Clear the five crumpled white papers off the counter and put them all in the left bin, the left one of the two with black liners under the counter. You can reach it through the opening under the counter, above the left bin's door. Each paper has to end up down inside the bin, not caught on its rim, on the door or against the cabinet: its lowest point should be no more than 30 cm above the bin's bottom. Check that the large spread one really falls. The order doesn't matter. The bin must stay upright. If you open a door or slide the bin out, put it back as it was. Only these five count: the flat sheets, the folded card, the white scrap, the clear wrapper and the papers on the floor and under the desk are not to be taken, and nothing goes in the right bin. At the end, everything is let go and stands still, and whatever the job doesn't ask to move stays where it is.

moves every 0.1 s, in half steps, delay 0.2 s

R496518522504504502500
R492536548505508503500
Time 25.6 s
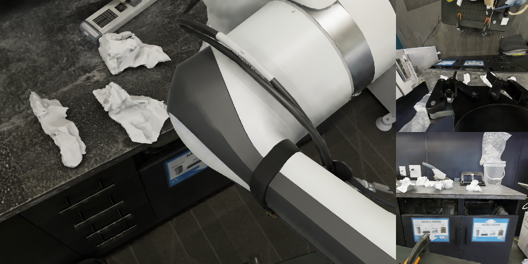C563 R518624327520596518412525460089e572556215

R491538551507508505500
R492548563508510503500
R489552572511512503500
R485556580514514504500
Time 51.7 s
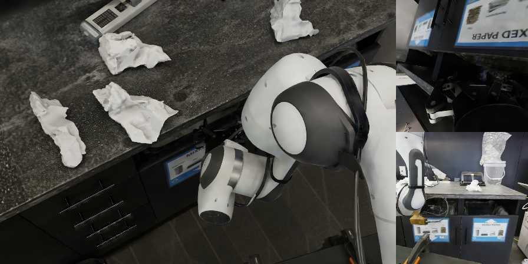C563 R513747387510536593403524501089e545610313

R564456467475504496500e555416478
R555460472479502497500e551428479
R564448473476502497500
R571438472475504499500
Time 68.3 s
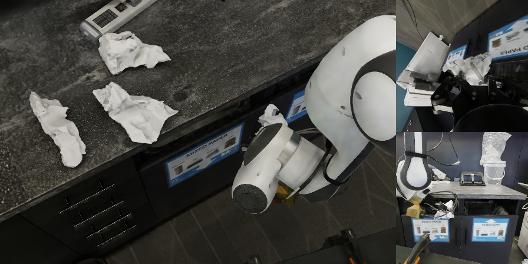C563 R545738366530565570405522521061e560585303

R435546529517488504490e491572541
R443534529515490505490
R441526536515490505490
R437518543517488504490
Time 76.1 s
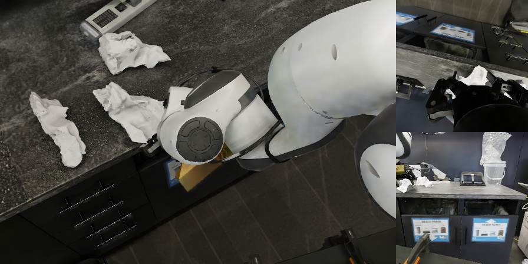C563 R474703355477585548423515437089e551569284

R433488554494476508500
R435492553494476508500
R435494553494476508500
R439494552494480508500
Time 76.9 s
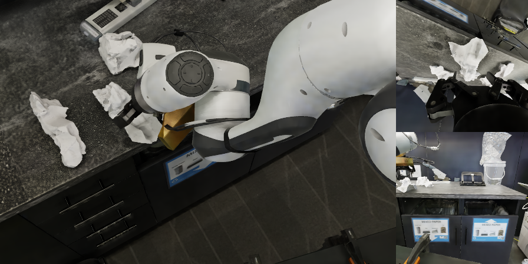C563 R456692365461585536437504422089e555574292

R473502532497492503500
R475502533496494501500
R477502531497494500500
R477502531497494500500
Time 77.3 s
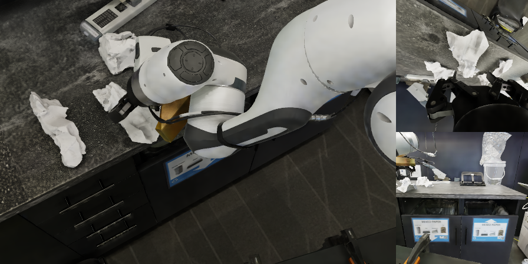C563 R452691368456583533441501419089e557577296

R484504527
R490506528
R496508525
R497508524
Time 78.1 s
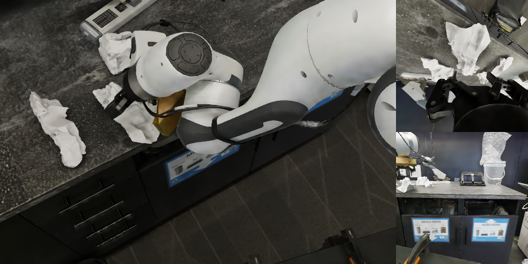C563 R450691370454583532443500418089e559580299

R498504507
R499504501
hold
hold
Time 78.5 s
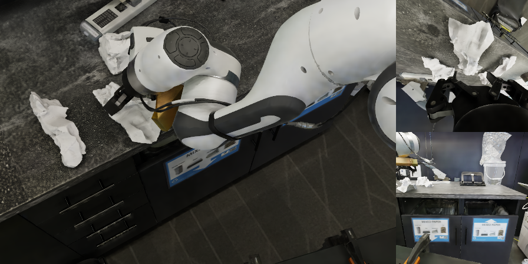C563 R449692372455584531443500418089e560582301

hold
hold
hold
hold
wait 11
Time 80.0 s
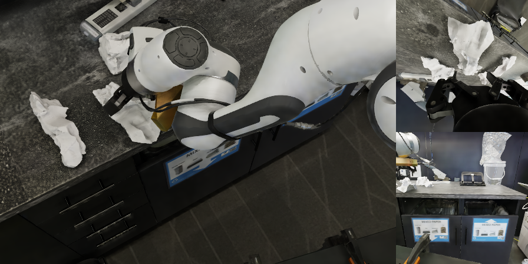C563 R449692372455584531444500417089e560582301

R504502499
R504502499
R504502499
hold
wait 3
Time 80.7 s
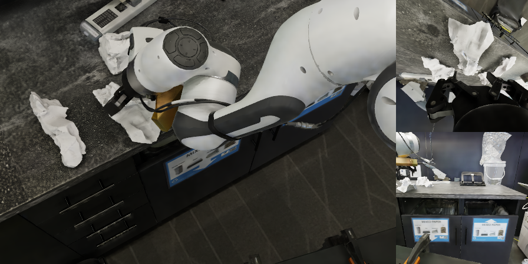C563 R449692372455584531444500417089e560582301

hold
R490528506499498501500
R481556512
R472576517499496501500
R459588520498494504500
R452592524498494507500
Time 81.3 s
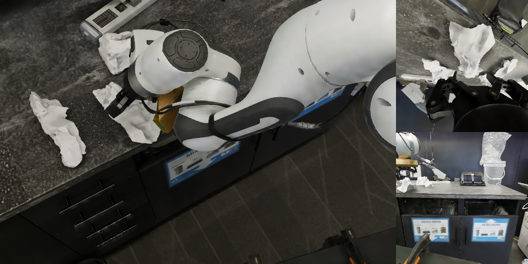C563 R450695372457585531444502417089e559583302

R453578526500494508500e465580545
R458562524500496508500e471568537
R465540521500496508500
R469522517500496508500
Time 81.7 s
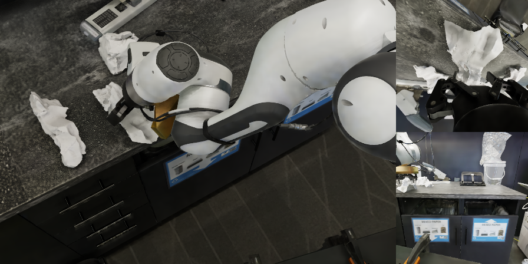C563 R448706373458586529445502416089e555589306

R475512514500496508500
R481510512501496507500
R481512509501496507460
R481512506501496507460
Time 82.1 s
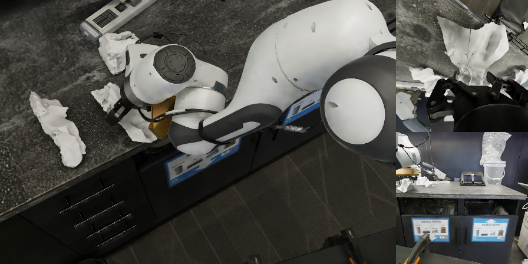C563 R446708374457586529445501416089e553593307

R483514505501496507460
R487512504500498506460
R494512502500498503460
R497512500500498500460
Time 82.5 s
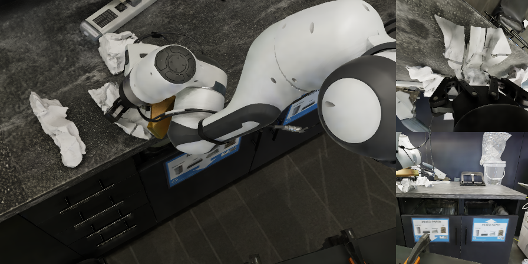C563 R444708375455584529446500416070e553594308

R500512497499498499460
R500510497
R502510496
R502510496
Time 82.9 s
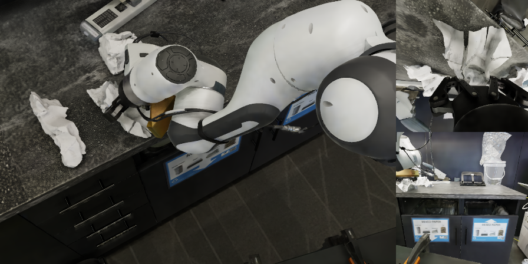C563 R444708376454584530446500416070e553595308

R502510496
R503486495
R504462496
R513422491
R526388485497502497460
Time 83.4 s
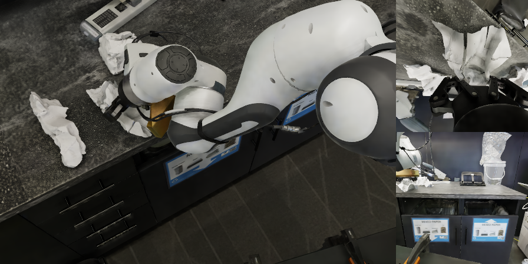C563 R443708376453583529447500415069e553595308

R551362473499502496460
R572348457498502491460
R572390455499502487460
R565438456499500484460
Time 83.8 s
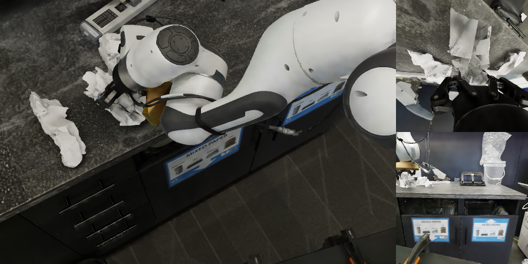C563 R442693377449581529447497415065e559591307

R550482460498500486490
R536502465498500489490
R530504473498500491490e500470473
R527498479499500490490
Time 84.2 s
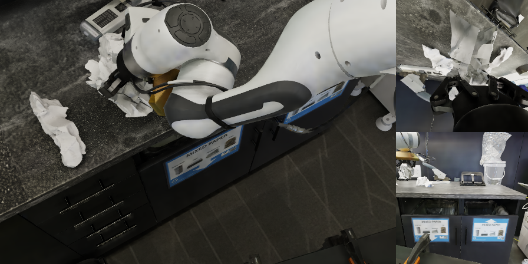C563 R447682374451582529447498415065e565582302

R525492486500502492490
R520490493502502493490
R514492498
R507496499
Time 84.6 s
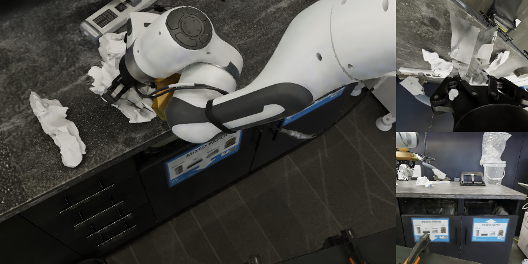C563 R449683371453583528447498415065e565580300

hold
R497504503
R496504504
R496504504
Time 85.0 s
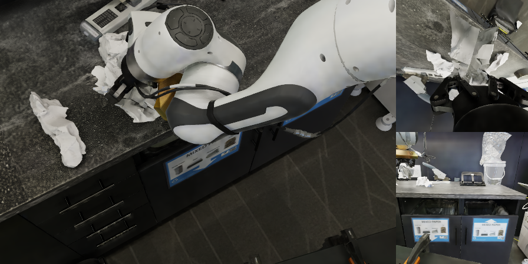C563 R451681371455584529447500415065e565577298

R494502502
R491502502
R491502502
R491502502
R491502502
R491502502
R491500502
R493498504
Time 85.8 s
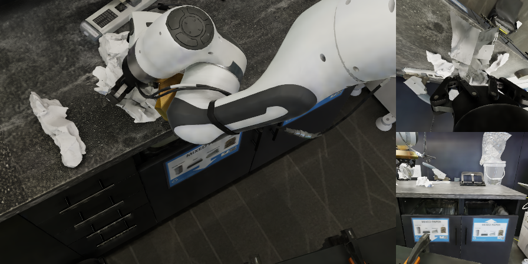C563 R451682371455584529446500416065e565578298

R493498504
R494498502
hold
hold
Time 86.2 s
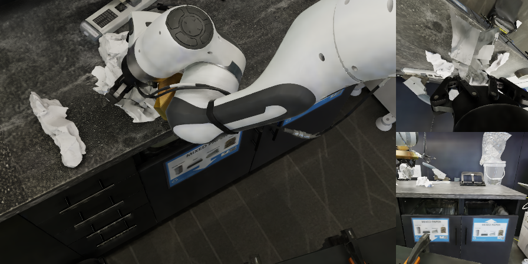C563 R450682371454584529446500416065e565578298

hold
hold
hold
hold
hold
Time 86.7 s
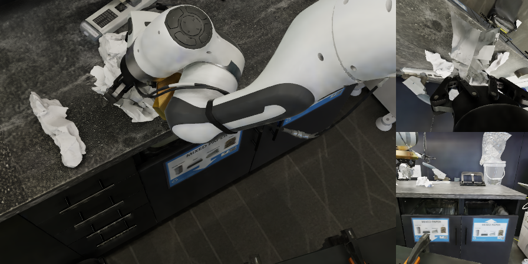C563 R450682371454584529446499416065e565578299

hold
hold
hold
hold
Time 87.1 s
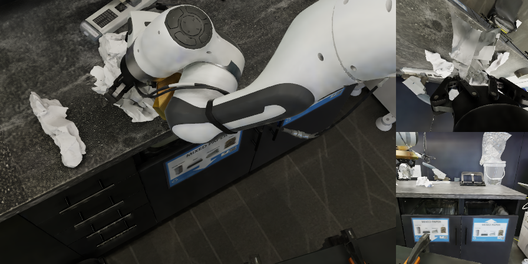C563 R450682371454584529447500415065e565578299

hold
hold
hold
hold
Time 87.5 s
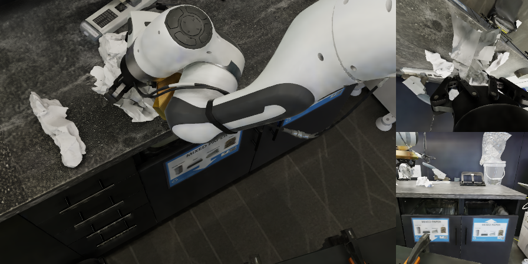C563 R450682371454584529447500415065e565578299

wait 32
R521492479503506497490
R542484457506512495490
R546482456505514493490
R561474445505518490490
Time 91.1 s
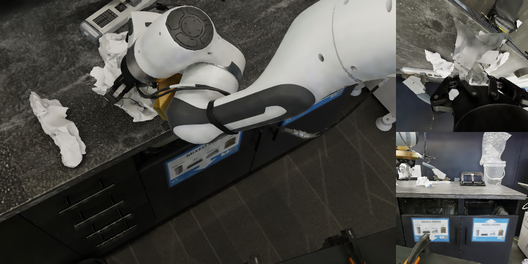C563 R450682371454584529446500416064e565577297

R569468439506522489490
R579466432508524488490
R570472443506520489490
R574474442506520489490
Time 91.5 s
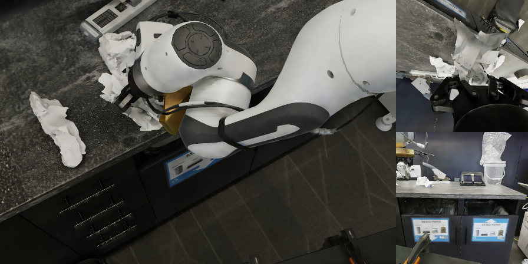C563 R457680364458584533441502419064e564570289

R579476438505522490490
R587480433505524490490
R573484443503522492490
R577492442502522493490
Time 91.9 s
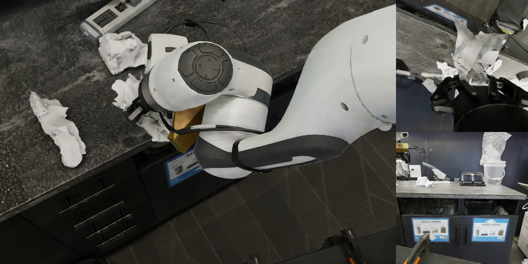C563 R465676356464585539435507425064e562561274

R581500441499522496490
R571504450499516496490
R573512456496512496490
R569516457495510497490
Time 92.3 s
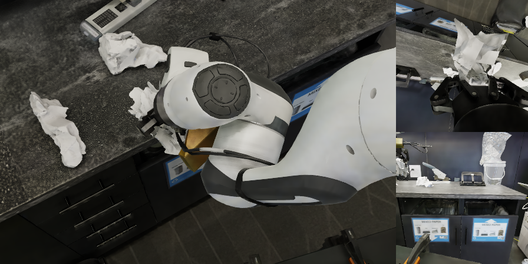C563 R474675349469585542427506432064e559556260

R566522460489506499490
R563528460486504502490
R556534461486502505490
R549540462484500506490
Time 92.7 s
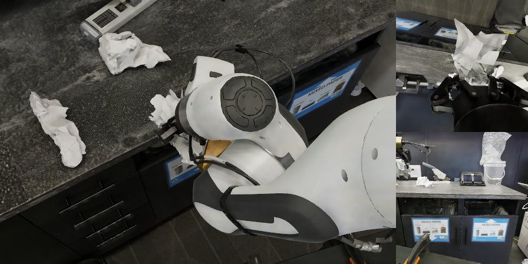C563 R485676345471587541422504438064e558554250

R542548466483498505490
R537552470483496505490
R530558473484496506490
R524566476483494507490
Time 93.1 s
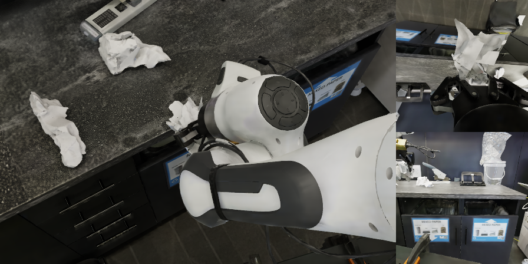C563 R493680343469588537419496441064e561554249

R514578482483494507490
R505586493482494510490
R497596505485494513490
R494606514489494515490
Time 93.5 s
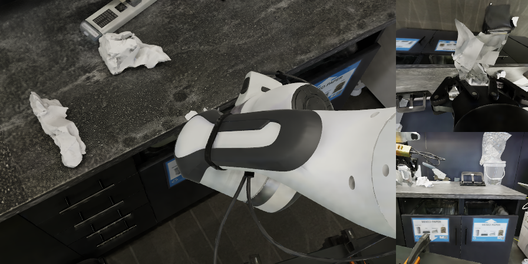C563 R501686340465588532418488444064e561554252

R485586516492494509490
R486590523497494511490
R484596525498496515490
R486596523499496517490
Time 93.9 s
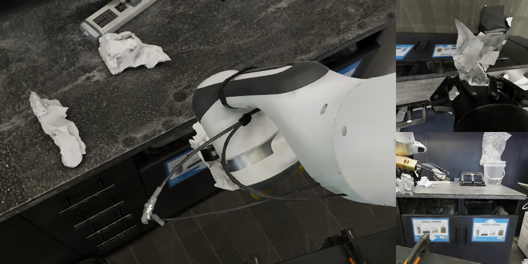C563 R504697340461588528418480446064e555557260

R490606531502498517490
R490610533506498519490
R488616532509500519490
R487596528508498515490
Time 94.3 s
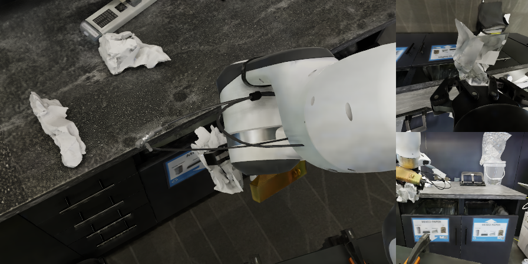C563 R505709342454584528419474447064e549561268

R490598531509500513490
R485598535512500516490
R485600535514500519490
R489610539517502519490
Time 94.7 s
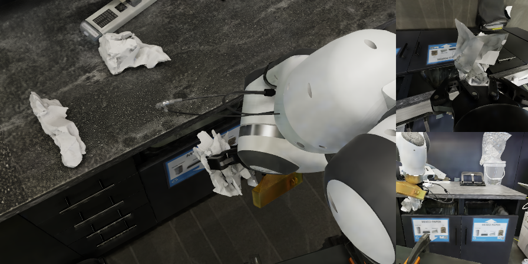C563 R506721345448579531421469448064e544568278

R492614545521502521490
R491600541519502518490
R489598548522502518490e461606580
R484596557526502520490e467616580
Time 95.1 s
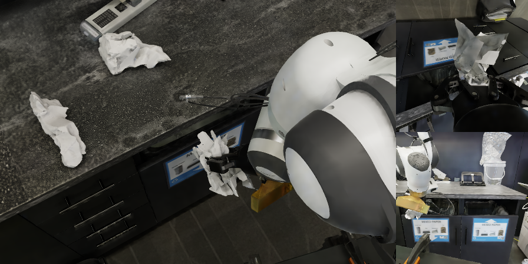C563 R505732350441571538423464447064e539577288

R483576547522500515490
R481570554525500516490
R478558562527500519490
R471540579534500520490
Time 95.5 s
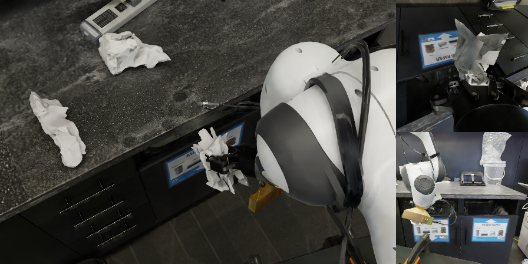C563 R505741356435561546426463444064e535589297

R471532588537502521490
R466518592537502521490
R464510591537500518490
R466510567529500514490
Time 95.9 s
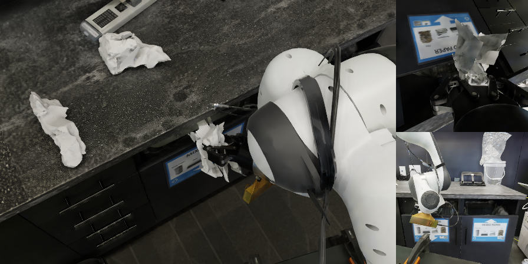C563 R502743368430546555429465439064e535598303

R465508566528500513490
R462506569530502513490
R465508560526502511490
R462512566526502511490
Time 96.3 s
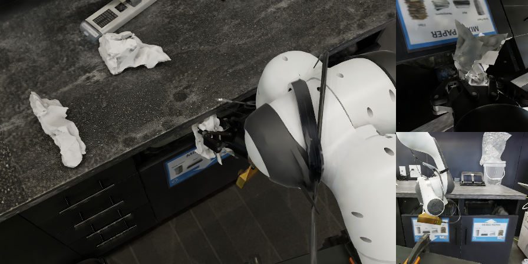C563 R499741380427533560431469434064e535605306

R464516564526502511490
R462518563526502511490
R472522544519502510490
R472520538516502509490
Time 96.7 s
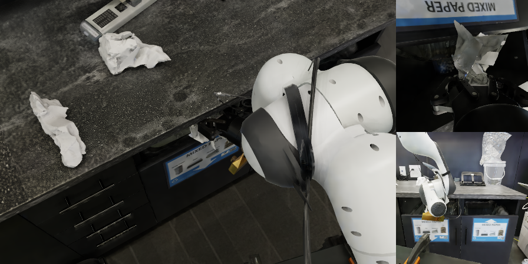C563 R495738390426523563433474431064e534610308

R474518534516502509490
R475516533516504509490
R477516528514504509490
R479516524514504509490
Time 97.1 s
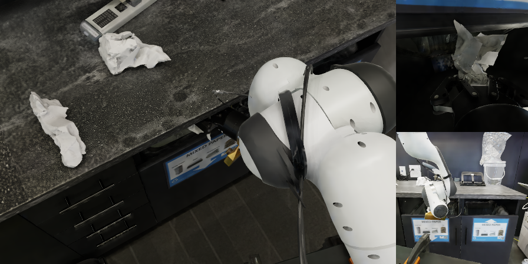C563 R492738396425518564434478429063e534615310

R480514523512504508490
R482512522512504508490
R483512520511504509490
R485512519511504509490
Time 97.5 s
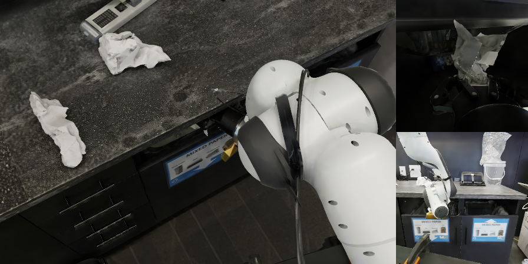C563 R490738400425515564434479428063e534619310

R488512513511504509490
R490512509509504508490
R491512505508504509525
R491514502507504507525
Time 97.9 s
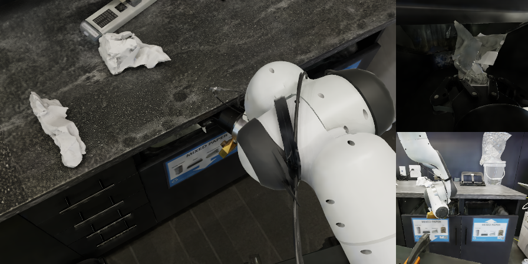C563 R489738402425513564434480427063e534620311

R492514500507504507525
R493516498505506506518
R496520496504504504509
R499518496
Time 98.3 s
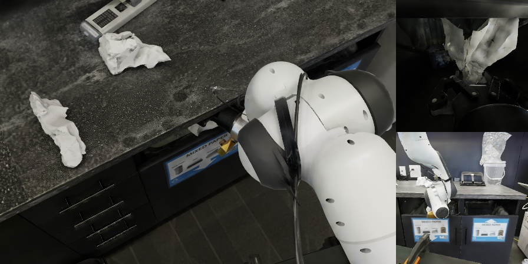C563 R488738403425510565434481427084e535621311

R501510499
hold
hold
R497494500
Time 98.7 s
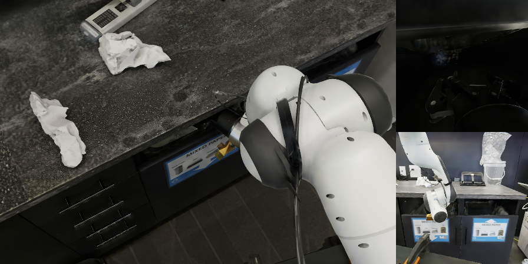C563 R488740403426508566434481428088e536624312

R497496497
R499498496
R499498496
R499498496
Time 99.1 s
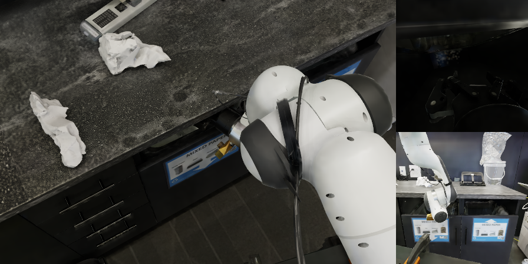C563 R488740403426508566434481428088e536625312

R499498496
R499498496
R499498496
R499498496
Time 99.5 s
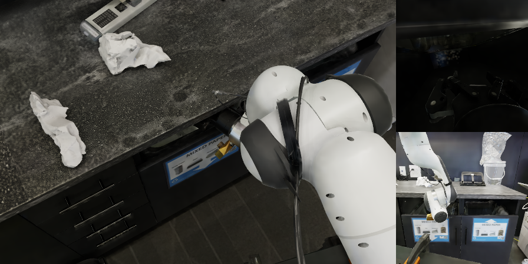C563 R488740403426508566434481428088e536625312

R499498496
hold
hold
hold
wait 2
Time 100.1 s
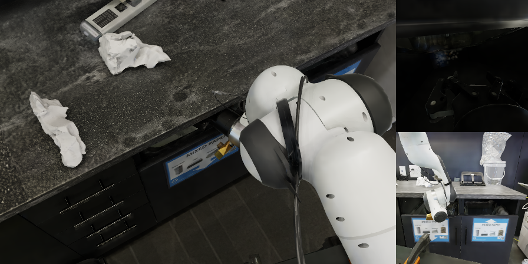C563 R487740403425508566434481428088e536624312

hold
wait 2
R516508475496496498500
R528516451492494497500
R528514451493494498500
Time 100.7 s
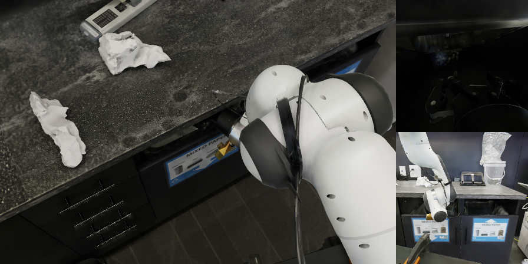C563 R488740402426508566434481428088e536624312

R533506438492492500500
R534496427492488500500
R531492432493488501500
R535480426492488500500
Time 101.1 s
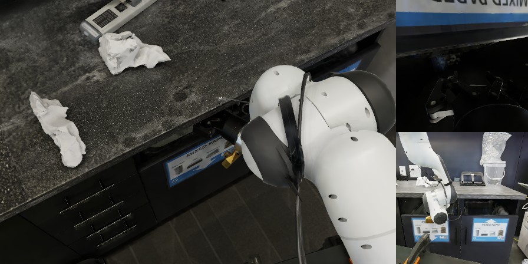C563 R492744395425514564434479427088e536622312

R536472420490488498500
R530468428492490500500
R527456425492490500500e482442473
R526448421490488498500e476434467
